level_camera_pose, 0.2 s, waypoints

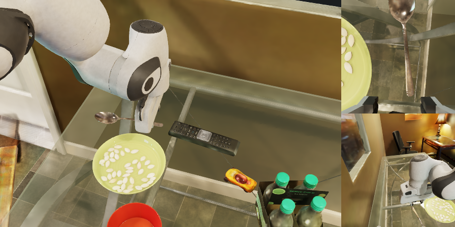R -46 739 668, 1 100 0, 22 0 97, 47. Camera 801, 0 74 67, 100 0 0
R488685417501600500522500597047

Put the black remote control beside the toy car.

R502683413500600500529500596058
